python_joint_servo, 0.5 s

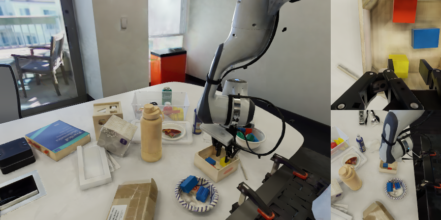R joints -8 43 -1 -137 42 180 43, 408 -123 44, -1 0 -100, 100 -9 -1, 43. Camera 44 529 639, 66 -59 -47, -65 -76 2
arm.servo_j([-0.143, 0.752, -0.012, -2.390, 0.740, 3.143, 0.754])
arm.gripper.move(0.043)

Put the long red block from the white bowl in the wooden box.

arm.servo_j([0.006, 0.569, -0.142, -2.502, 0.722, 3.043, 0.809])
arm.gripper.move(0.042)
